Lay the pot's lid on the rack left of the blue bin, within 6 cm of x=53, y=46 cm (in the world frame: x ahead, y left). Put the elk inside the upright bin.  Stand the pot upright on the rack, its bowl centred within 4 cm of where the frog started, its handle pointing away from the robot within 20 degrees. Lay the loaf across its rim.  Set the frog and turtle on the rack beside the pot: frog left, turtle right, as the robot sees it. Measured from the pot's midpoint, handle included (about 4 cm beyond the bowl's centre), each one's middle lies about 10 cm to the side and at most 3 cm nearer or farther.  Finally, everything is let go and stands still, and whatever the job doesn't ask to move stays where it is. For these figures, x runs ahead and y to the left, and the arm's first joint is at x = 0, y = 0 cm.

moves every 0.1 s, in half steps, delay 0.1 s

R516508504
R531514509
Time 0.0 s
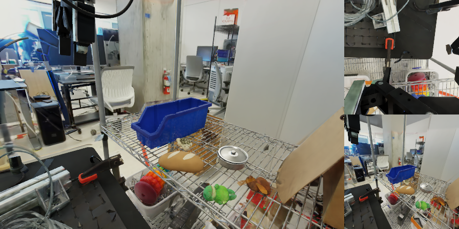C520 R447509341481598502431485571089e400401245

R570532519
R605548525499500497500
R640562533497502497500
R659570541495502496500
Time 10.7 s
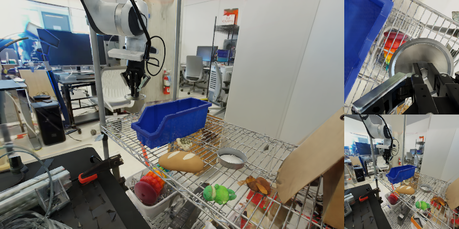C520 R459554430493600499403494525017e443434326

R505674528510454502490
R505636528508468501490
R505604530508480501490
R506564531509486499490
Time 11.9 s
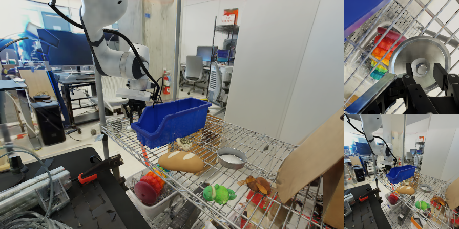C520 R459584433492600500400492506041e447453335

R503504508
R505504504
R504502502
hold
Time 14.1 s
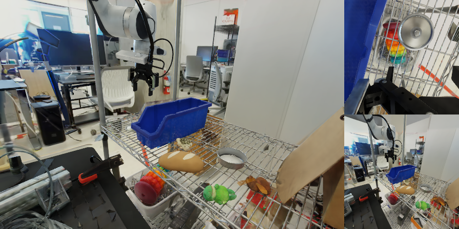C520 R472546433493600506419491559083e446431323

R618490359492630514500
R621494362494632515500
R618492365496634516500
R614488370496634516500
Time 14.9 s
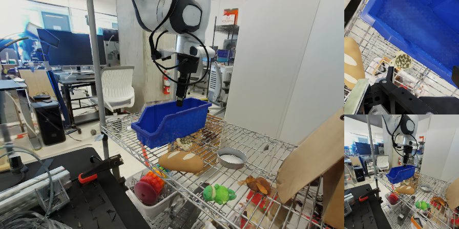C520 R512546398491599509527493596083e451422312

R538566451498588514500
R508594482500568511500
R490614502499554508500
R485600511500536506500
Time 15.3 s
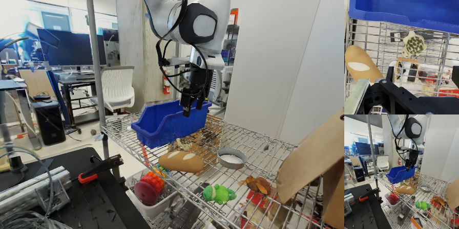C520 R519555390490599512562497578083e455425312

R485578515500524504500
R491540516501516503500
R497512516504514502500
R500496515504512502500
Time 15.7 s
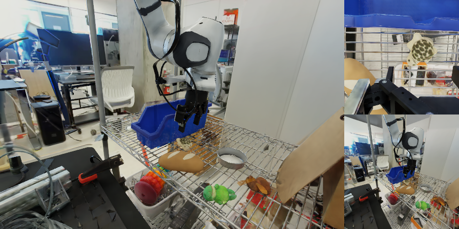C520 R517568390490599511569499572083e457431317

R499492513504512502500
R498494510503510503500
R496496509503510503500
R496496505501508503500
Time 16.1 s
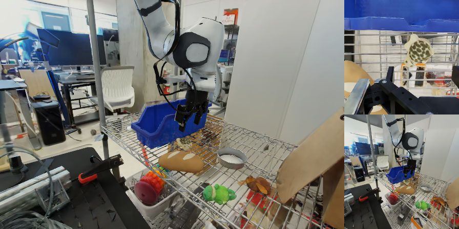C520 R518567391490599513570498571083e457431317

R497498503
hold
hold
hold
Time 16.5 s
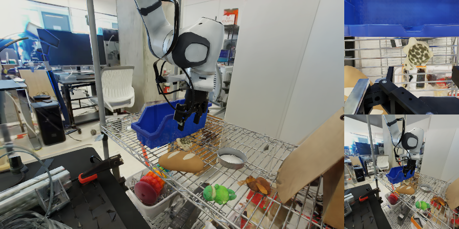C520 R517567392489598514572498569083e457431317

R502498496
hold
hold
hold
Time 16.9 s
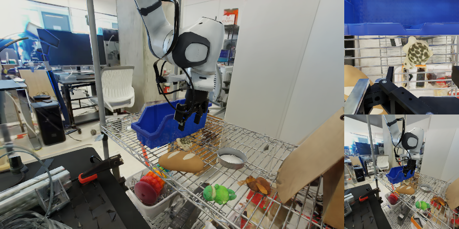C520 R517567392489599513572498569083e457432318

hold
R495516502
R491534505499502502500
R489568511499504502500
R486598518500506500500
R491604522501506498500
R494602524
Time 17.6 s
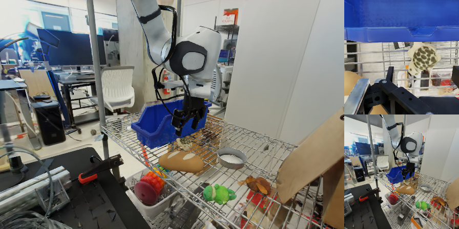C520 R514577392488599512574501567083e457436320

R501578524
R504556521
R507532520
R508516517
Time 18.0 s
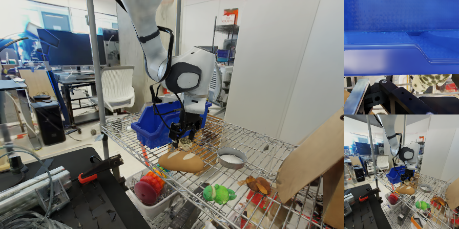C520 R513587393488599511574501567083e459442324

R506508516505502498460
R505506513504502500460
R504506510504502500460
R503508508503502499460
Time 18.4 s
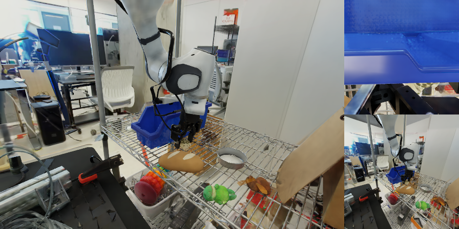C520 R514587394489599512574500567063e459444324

R502508505503502499460
R503508503503500499460
R504506502502500501460
R502502501502500501460
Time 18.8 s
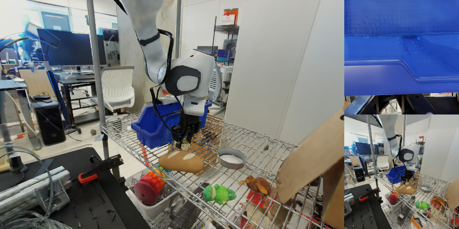C520 R514587395489599513575499566051e460444324

hold
hold
hold
hold
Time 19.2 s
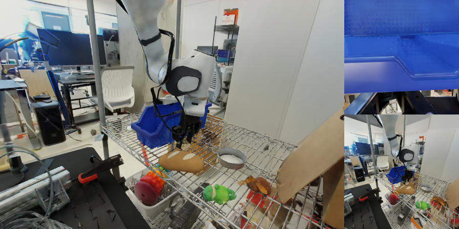C520 R514587395489598514575499566051e460444324

R502490496
R504476495
R506452492
R508428486
R508410482
R502400475
R493410466495498502490
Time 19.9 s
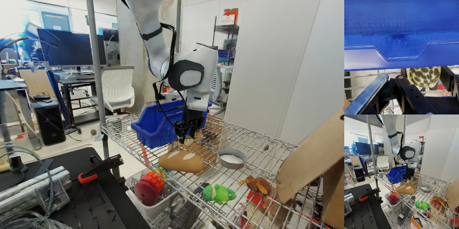C520 R518580397491598516576496565051e460441322

R487424464494496504490
R483446463492496503490
R482464466492496503490
R482476466493496501490
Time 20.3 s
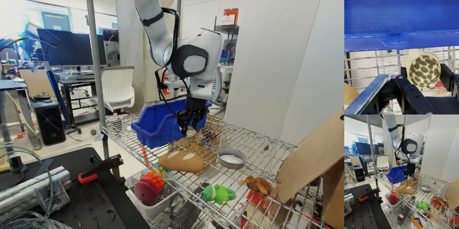C520 R518573397490598517576496565051e458436320

R483482469493498501490
R484482471493496501490
R486480472493496501490
R488480477493498501490
